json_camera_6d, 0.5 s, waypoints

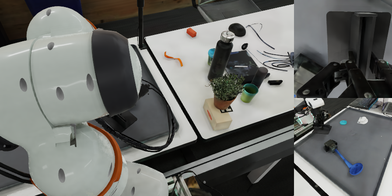R -125 65 944, -2 64 77, -71 54 -46, 28. Camera 869, 0 -64 -77
{"arm": {"position": [-0.125, 0.065, 0.944], "rotation": [0.707, 0.554, -0.440, -0.707, 0.538, -0.459], "gripper": 0.028}}

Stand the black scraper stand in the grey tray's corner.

{"arm": {"position": [-0.022, 0.054, 0.978], "rotation": [0.423, 0.697, -0.579, -0.906, 0.328, -0.267], "gripper": 0.000}}
